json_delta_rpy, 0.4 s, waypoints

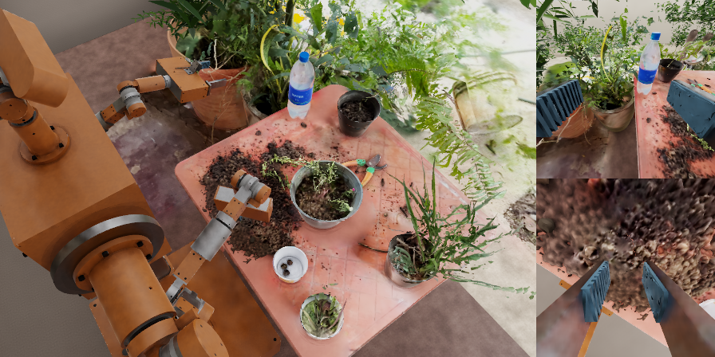R 332 12 59, 8 9 -99, 64 -77 -1, 33. L 473 399 282, 94 2 -34, 2 -100 -1, 88. Camera 67 -482 1189, 30 43 -85, 82 -57 0

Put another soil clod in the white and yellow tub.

{"right": {"position": {"x": -18.4, "y": 43.9, "z": -6.4}, "rotation": {"roll": 1.1, "pitch": -0.1, "yaw": 0.0}}, "left": {"position": {"x": 0.1, "y": 0.0, "z": 0.2}}}
